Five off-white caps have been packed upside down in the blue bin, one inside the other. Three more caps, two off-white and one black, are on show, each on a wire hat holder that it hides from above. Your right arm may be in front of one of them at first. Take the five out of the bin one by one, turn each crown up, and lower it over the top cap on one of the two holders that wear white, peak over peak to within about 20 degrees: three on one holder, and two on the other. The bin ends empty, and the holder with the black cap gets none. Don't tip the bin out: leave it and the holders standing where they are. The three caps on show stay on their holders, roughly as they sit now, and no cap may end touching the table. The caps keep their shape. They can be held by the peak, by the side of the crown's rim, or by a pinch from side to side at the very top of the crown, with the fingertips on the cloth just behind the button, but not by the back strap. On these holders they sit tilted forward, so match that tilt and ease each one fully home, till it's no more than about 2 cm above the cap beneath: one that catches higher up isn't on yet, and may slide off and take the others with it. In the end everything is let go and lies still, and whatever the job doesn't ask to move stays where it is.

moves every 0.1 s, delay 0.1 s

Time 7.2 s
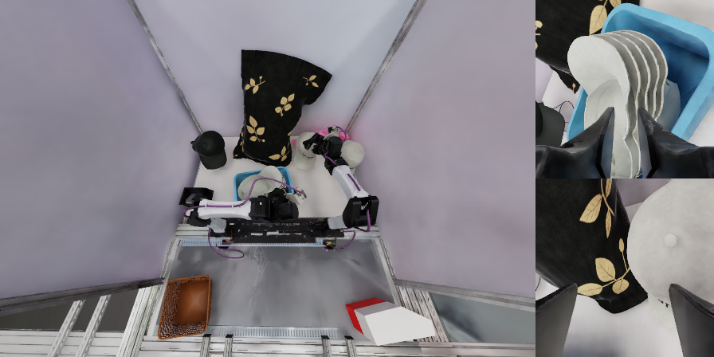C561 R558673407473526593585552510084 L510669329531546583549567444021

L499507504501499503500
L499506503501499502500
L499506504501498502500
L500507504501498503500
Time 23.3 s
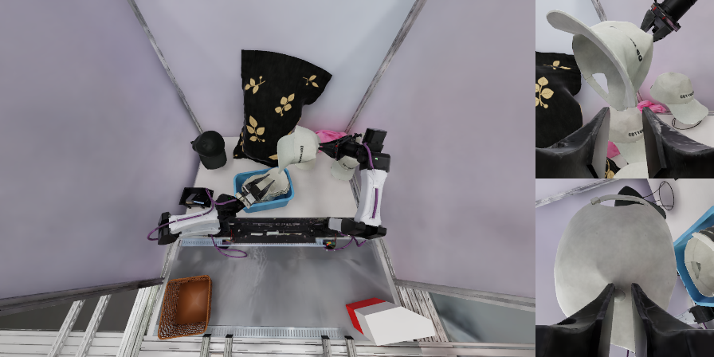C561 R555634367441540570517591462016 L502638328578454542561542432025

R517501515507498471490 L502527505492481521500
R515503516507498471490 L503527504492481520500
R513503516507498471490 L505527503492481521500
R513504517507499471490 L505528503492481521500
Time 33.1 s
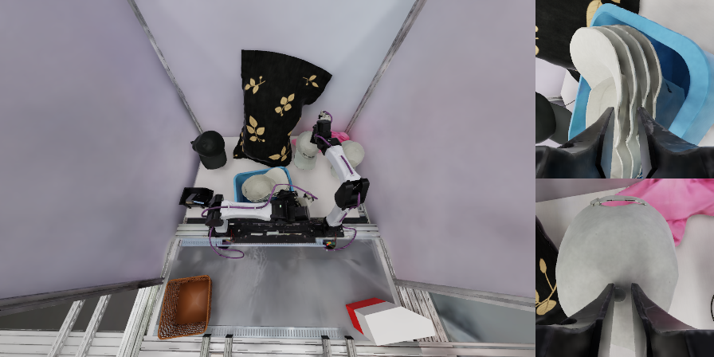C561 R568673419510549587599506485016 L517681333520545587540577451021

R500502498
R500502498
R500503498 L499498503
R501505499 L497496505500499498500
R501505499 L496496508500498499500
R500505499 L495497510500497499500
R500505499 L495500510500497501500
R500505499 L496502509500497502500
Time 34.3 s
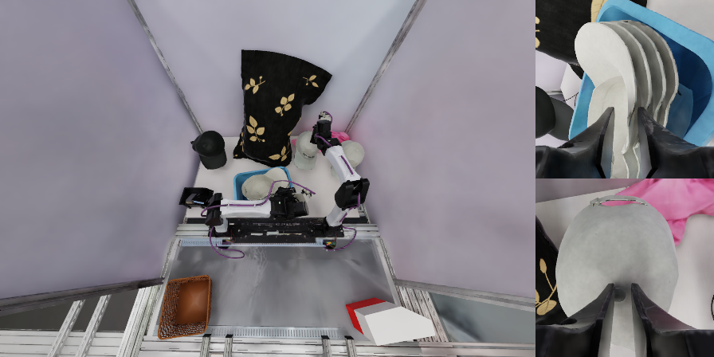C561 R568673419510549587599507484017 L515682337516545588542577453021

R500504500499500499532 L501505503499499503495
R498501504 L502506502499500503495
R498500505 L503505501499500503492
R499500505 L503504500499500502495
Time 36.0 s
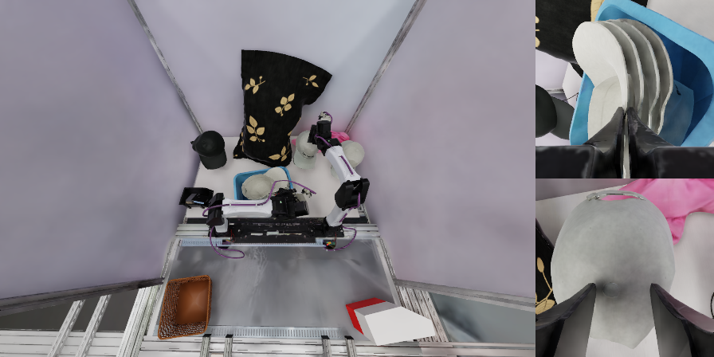C561 R569674418511549586598507484050 L515683338515545588541578453003

hold
R499489493 L498488499497501499498
R499479486 L495477497494502499498
R499473479499500504500 L491464494495503497498
R498465475500500508500 L486456492497503496498
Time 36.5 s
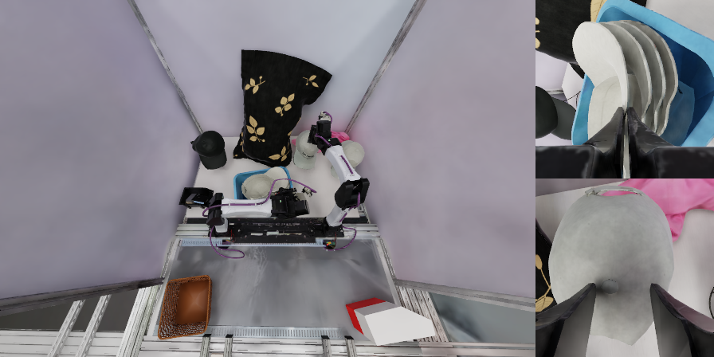C561 R569675417511552585599505484050 L515680337516547587541577451003

R496458474502501512500 L483455489499504495498
R496455471504501517500 L478449486502506491498
R496454468505502522500 L475443482505509486498
R497455469506502521500 L477448482506510486498
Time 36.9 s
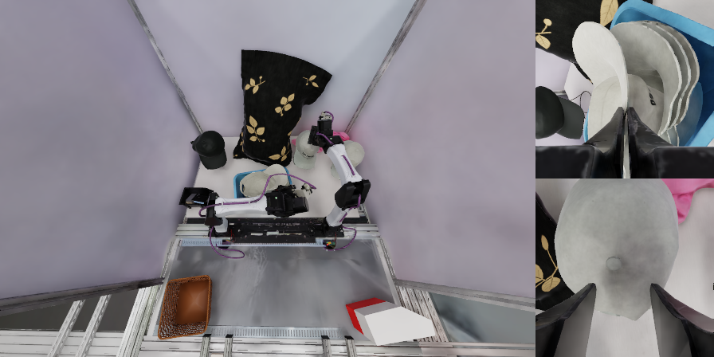C561 R567674412506559581598511484050 L513670335520548586541575449003

R497454466506503525500 L479451484508511484498
R495457463505503527500 L483455487509511483498
R493460459503503530500 L488457487511512482498
R493463455502503532500 L491453488511512479498
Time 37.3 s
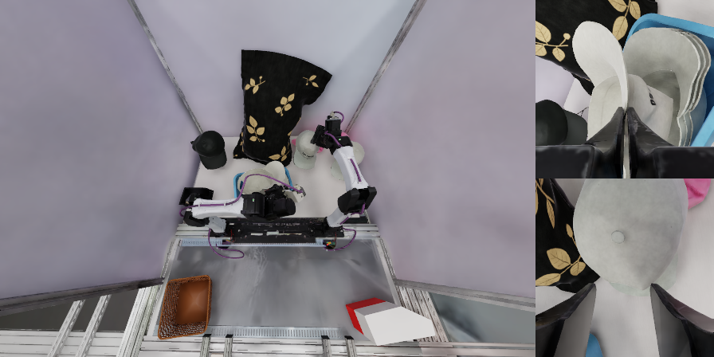C561 R567668404497560580594530481050 L507657330536540584545572447003

R491468452501502532500 L494451490512512476498
R489472451500501532500 L497451491511512475498
R487473451500501532500 L500455492511513475498
R486472452500501533500 L502455492511514474498
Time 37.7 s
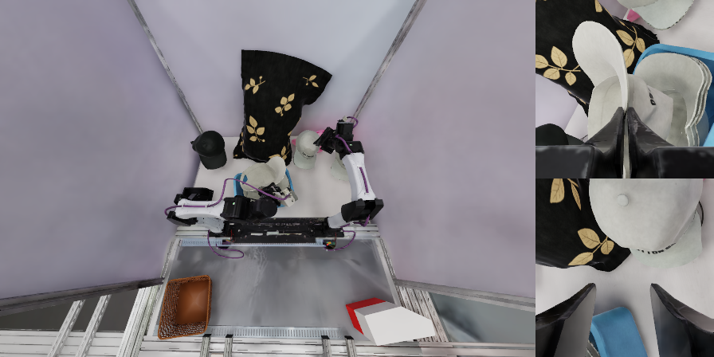C561 R566663393484560578582553476050 L505646327553524581550569448003

R486473452500501533500 L505459493510515474498
R486473452500501532500 L507459492510517473498
R485473452500500532500 L509459492510518472498
R485473452500500532500 L508461493510519472498
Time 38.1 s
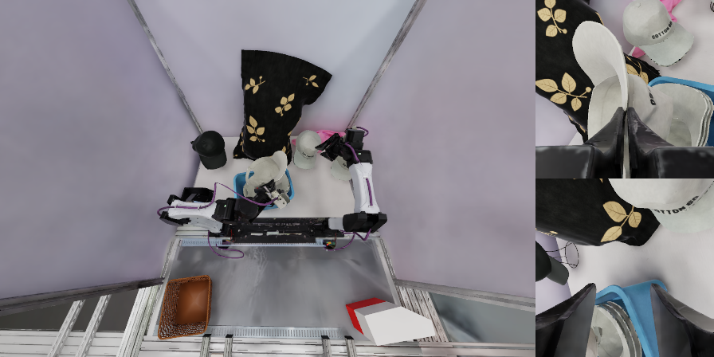C561 R564660381470557576563572471050 L505638326564506576556565448003

R484474453500500532500 L507462495511519472498
R484476453500500532500 L505463496511520471498
R483476454500499532500 L504465495512521470498
R483476456500499532500 L504466493512522470498
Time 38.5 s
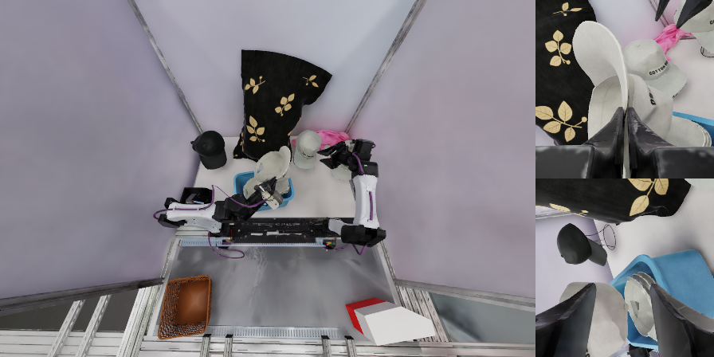C561 R562657369458550575539585465050 L507634327573488568560559446003

R483475459501499531500 L502468491513523470498
R483476461501498531500 L500468490514523469498
R483476464501498531500 L497471489514524469498
R483476467502498530500 L494472488514524468498
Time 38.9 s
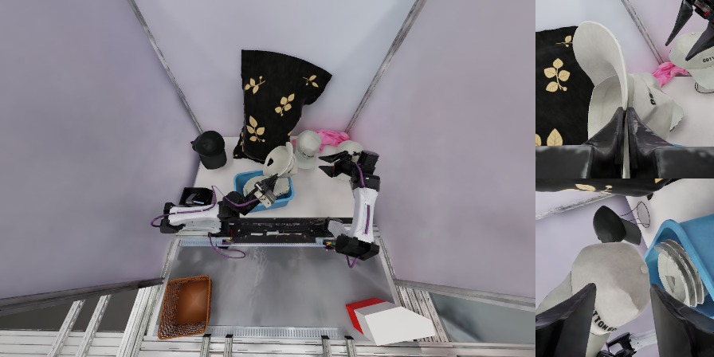C561 R559655358447540575512591460050 L509634330577470556562554444003

R485478475503498523500 L492470484511521472498
R485479478503498522500 L489473482511522472498
R486480481503498522500 L489477481512522473498
R489484484502499519500 L490484484510519477498
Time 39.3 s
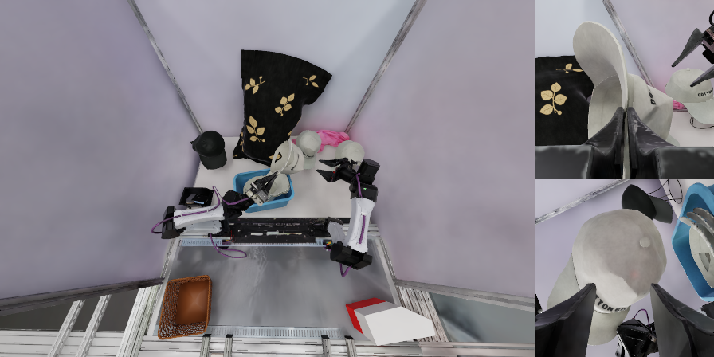C561 R555652352440529575491590458050 L508632332576452543564547440003

R489484489503499514500 L490487484509516481498
R489482494505499510500 L489482480508515482498
R488486498505499508500 L486482482508514483498
R487489498504499506500 L485486485508512485498
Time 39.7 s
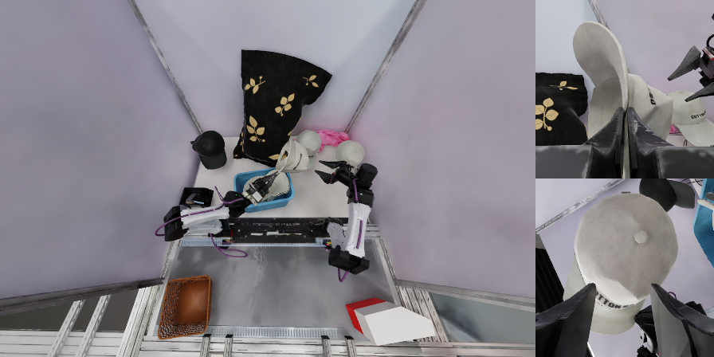C561 R553651350437522574478587456050 L508633332573441534564543436003

R489488499505501505500 L487491486507511487498
R491488499505502504500 L488493485507511488498
R495489498505503503500 L489491485506510490498
R497489497505503502500 L490490485505508491498
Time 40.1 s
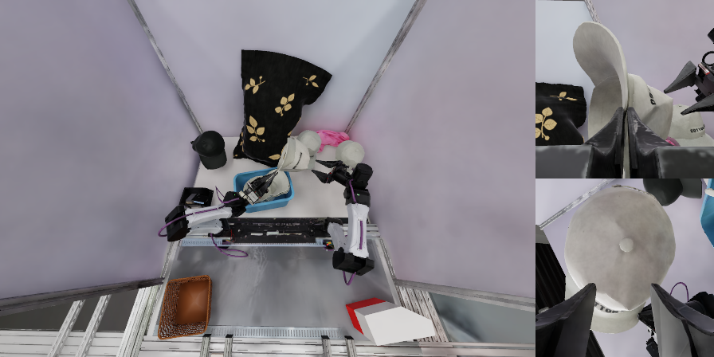C561 R549651351434520573475585454050 L506633332571435529564540434003

R499490497506503501500 L490489485504507492498
R499491495506502501500 L491491486503507493498
R499491495505501501500 L493494487503506495498
R499491494505501500500 L494495489502505496498
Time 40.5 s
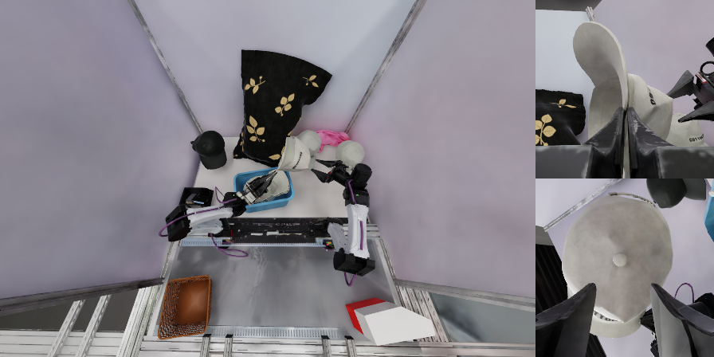C561 R549650352436519574473585455050 L505631331569432525563539433003

R498491495505500500500 L495494493502503497498
R499494497504500500500 L496495495501502498498
R499498499 L496496497
L497498499
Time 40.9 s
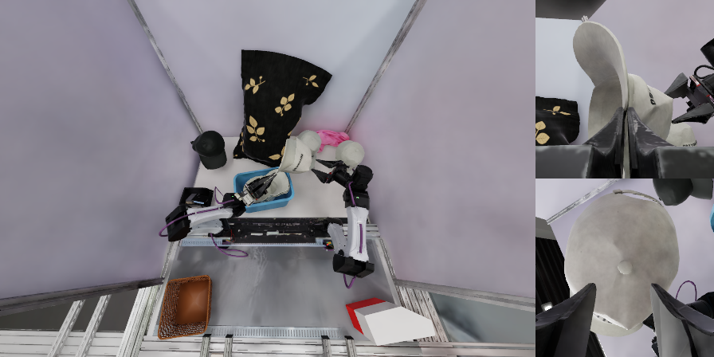C561 R549648350436515575472587459050 L504631328568430521561539431003

L498499501
hold
L501502502
L501502502
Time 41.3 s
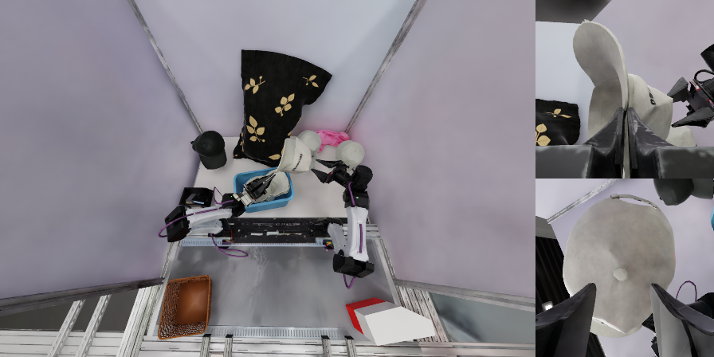C561 R549648351436514575472587459050 L503630328567429521562538431003

L501502502
L501502502
L501502502
L501502501
L501502501
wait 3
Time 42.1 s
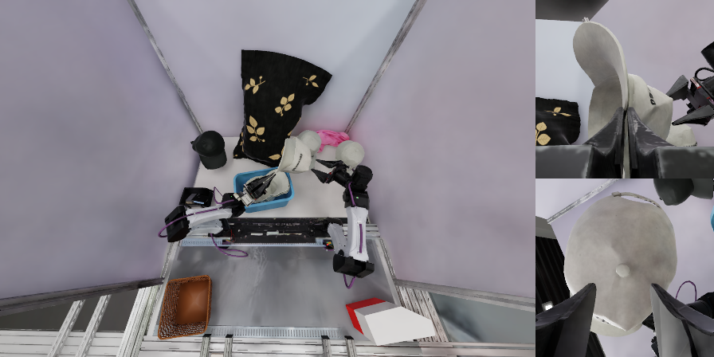C561 R549648351436515575472587459050 L504630328568430521561538431003

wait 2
R496502501498498500500
R491504502497495500500
R489504505495494501500
R490503506495494501500
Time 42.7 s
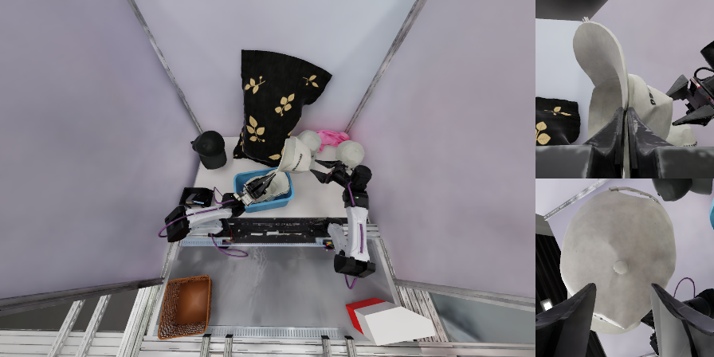C561 R547648350433515573474587458050 L504630328568430521561539431003

R493501508496496500500
R494496506498497500500
R494493504499497500500
R494489502501497500500
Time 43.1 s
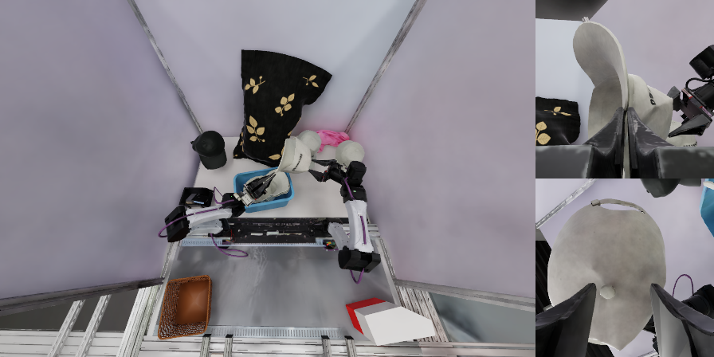C561 R545653354429521568475582449050 L504630328568430521561539431003

R495488502501497500500
R497489502
R498488500
R499487498503499499500
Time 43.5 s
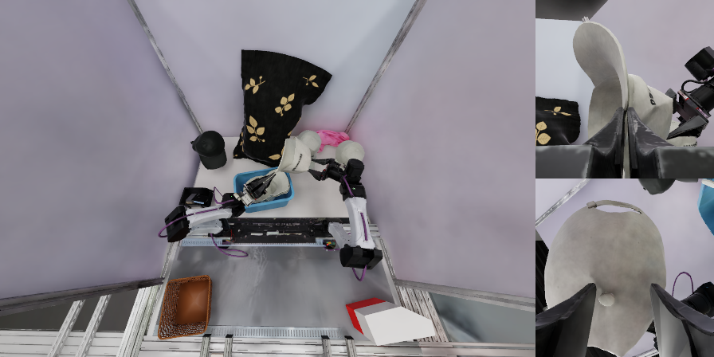C561 R543653355428522566476581446050 L504630328568430521561539431003

R499487497504499499500
R499487497503499499500
R499488498503499499500
R499490498503499499460
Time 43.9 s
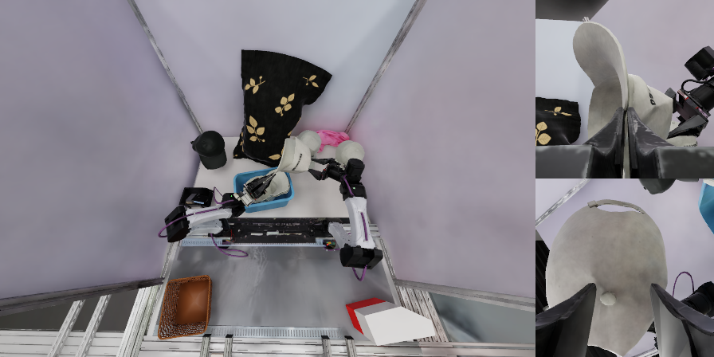C561 R543652355428522566476581447050 L503630328568429521562538431003

R499494498502499500460
R499499499501499500461
R499500499500499500482
R499501499500499500483
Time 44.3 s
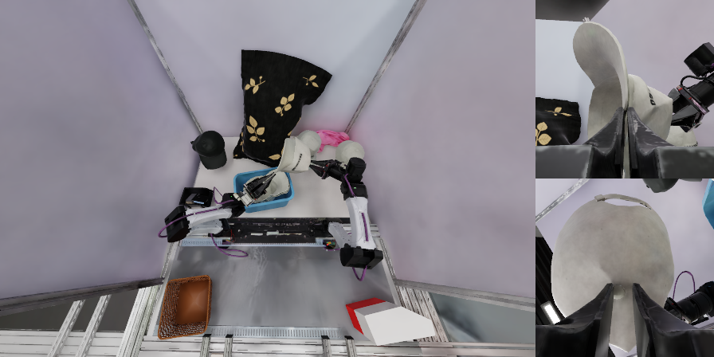C561 R543650355428521566476583449018 L503630328568429521562538431003

R499500499500499500483
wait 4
L501500500500500500530
L501500500500500500530
L501500500500500500526
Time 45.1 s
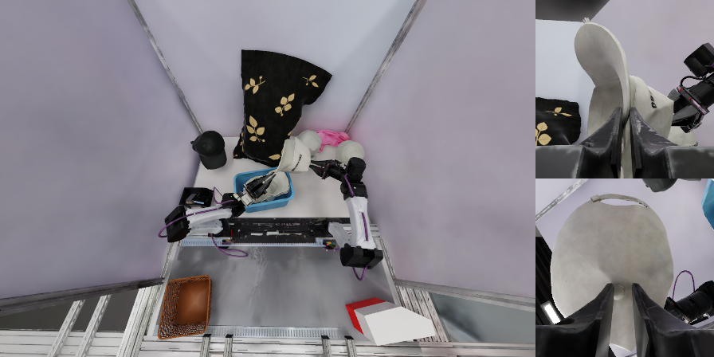C561 R543650354427521565477582448018 L503630328567429521562538431018

L502501500
L502502500
R502499501 L502502501
R501499501 L502502502
R508492503501501498490 L500508499499498503500
R514486506502501495490 L498514496498496506500
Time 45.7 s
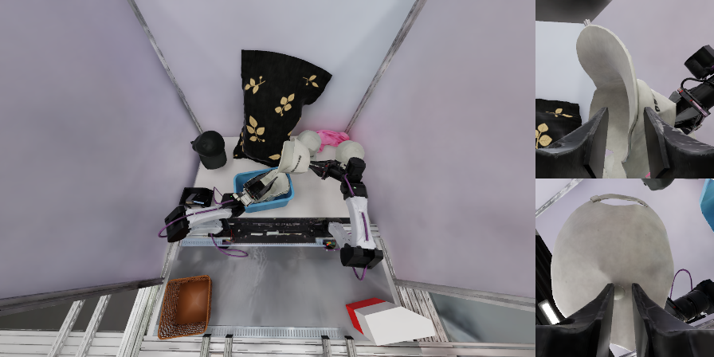C561 R543650354427521565478583448017 L503630328567429521562538431032

R520479509504499488490 L499518495495492510500
R522480511506498481490 L499519495493489513500
R520486510506496477490 L502519499492486516500
R518493508505496475490 L505525504491483519500
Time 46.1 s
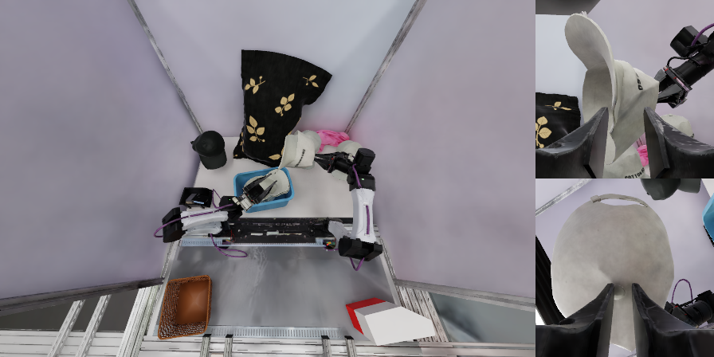C561 R549641359430524567487588454017 L502632324570433525562540432032

R517499507504496474490 L509528507490482521500
R517501508504496473490 L509526507491481521500
R518504511504498472490 L506519506491481519488
R519506513504499472490 L503515506492481518488
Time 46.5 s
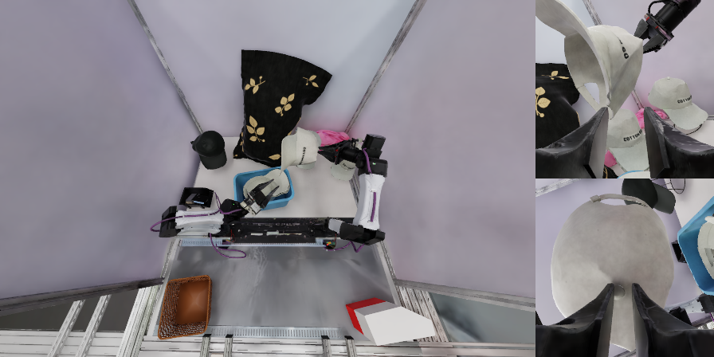C561 R554636363434534567510592463017 L506641323578450538561546435031

R519508514504500472490 L502515505492481517491
R517508514505499471490 L503516505493481518500
R516508515505500471490 L506519504493481518500
R514508515505499471490 L506520504493481518500
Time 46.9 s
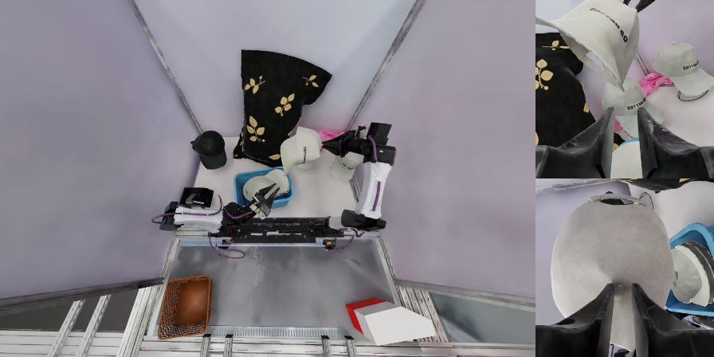C561 R559634369443544569534589471017 L508646322578466553562551440021

R513509515505500471490 L505519504492482517500
R514509516505500471490 L504518503492482517500
R513510517505501471490 L504517502492482516500
R513509518505501471490 L505518501492483516500
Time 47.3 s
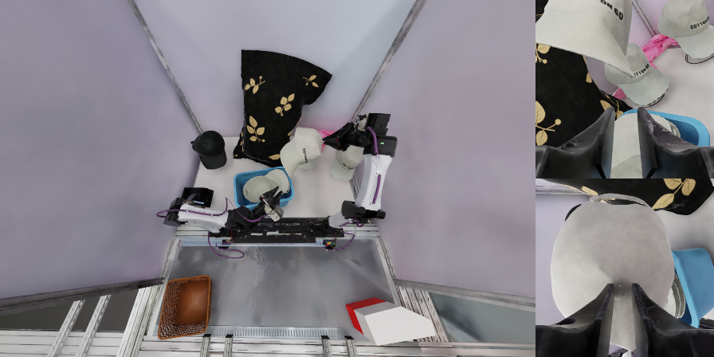C561 R562633375454551572556580479017 L512653322574484566561558446021

R513510519505502471490 L506520500491483515500
R513510519506502470490 L505521500491484515500
R513511519506503470490 L505521499491484514500
R512510519507503470490 L504522499491484514500
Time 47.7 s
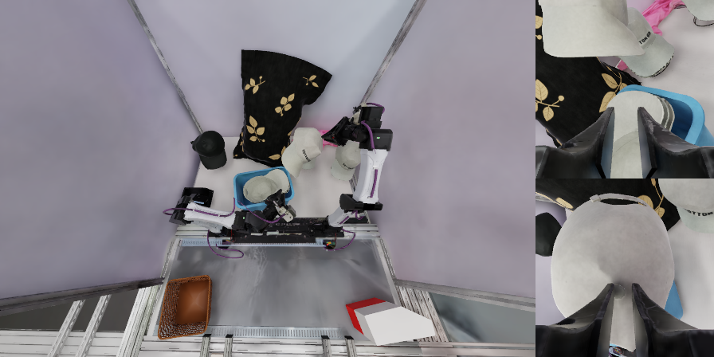C561 R563634381465556575575565486017 L515659322565500576558565451021

R512509520508503470490 L504522499491484514500
R512508522509504470490 L503523500491484515500
R512506525510504470490 L501524501491484515500
R512506528511504470490 L499524502492484516500
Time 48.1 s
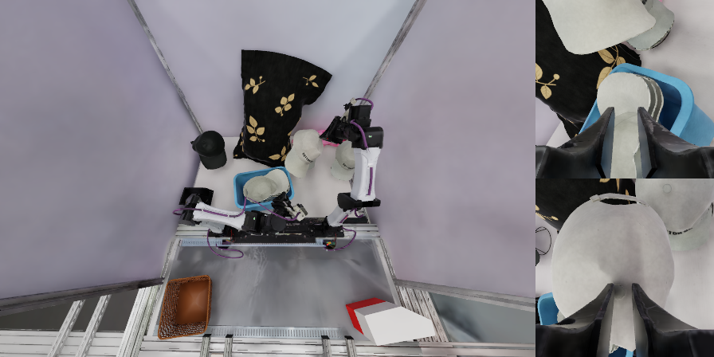C561 R562637384478559578589544492017 L520665321553516583554569452021

R512508529511504470490 L496525505492483516500
R511508529511505469490 L494524507493483516500
R510506527512505469490 L490523511494482516500
R509500525514505470490 L487522515494482517500
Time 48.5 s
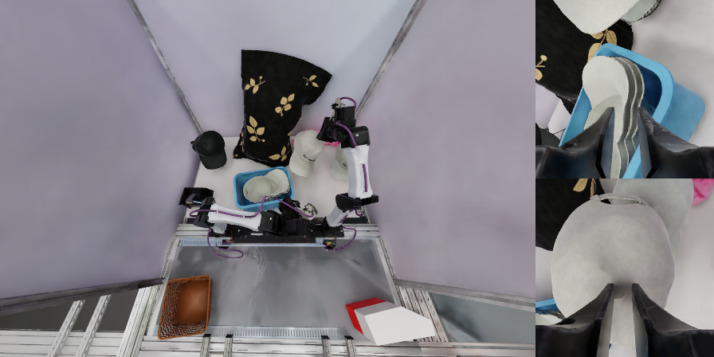C561 R562643391491559580598520496017 L524673321540531586549572451021

R513498523513505477490 L484517517497486513500
R517494519513506484490 L484512516498491508500
R519490515512506490490 L484507513499494504500
R517488511511506494490 L489504511500496502500
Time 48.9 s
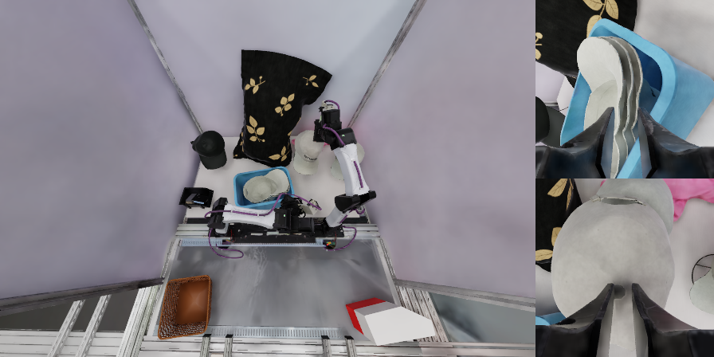C561 R562648397502556583600500498017 L522679325525539589545576454021

R515488509509506496490 L490504509500497501500
R513489508508505496490 L491504509
R513492507507505496490 L493503509
R513496507506505496490 L494499509
